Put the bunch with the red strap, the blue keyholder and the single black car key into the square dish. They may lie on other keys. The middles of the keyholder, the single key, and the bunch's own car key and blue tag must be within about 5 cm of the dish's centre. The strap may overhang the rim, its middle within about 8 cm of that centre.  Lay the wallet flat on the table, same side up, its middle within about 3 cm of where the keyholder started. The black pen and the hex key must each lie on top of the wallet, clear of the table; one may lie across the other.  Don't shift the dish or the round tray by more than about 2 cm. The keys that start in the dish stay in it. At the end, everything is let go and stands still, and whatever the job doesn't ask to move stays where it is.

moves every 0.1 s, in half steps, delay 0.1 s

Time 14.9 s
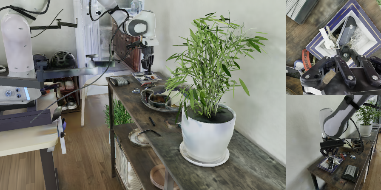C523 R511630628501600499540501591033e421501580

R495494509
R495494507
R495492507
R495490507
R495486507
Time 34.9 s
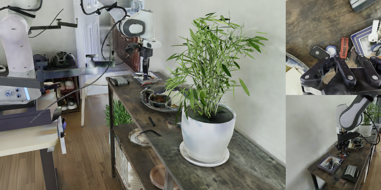C523 R508625600500600500508500600034e417491566

R504498502
hold
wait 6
R498512498
R498524498
R500524498
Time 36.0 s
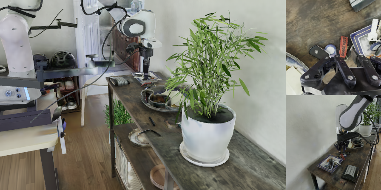C523 R508626600500600500508501600034e418492566

R502528500
R506528499
R506526499500502498500
R506518499
R506516499
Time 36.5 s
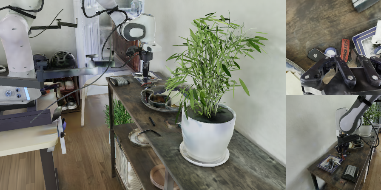C523 R508631600499600499507501600034e420494567

R506516499
R506518499500504498500
R506520499
R506518499
R506512499
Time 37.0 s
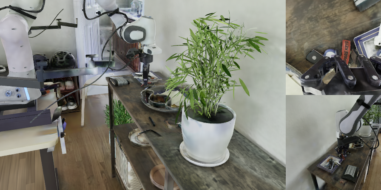C523 R508634600498600499507501600034e421496567

R506506497
R506502497
R506500497
R504500500500504498466
R500500500500504498466
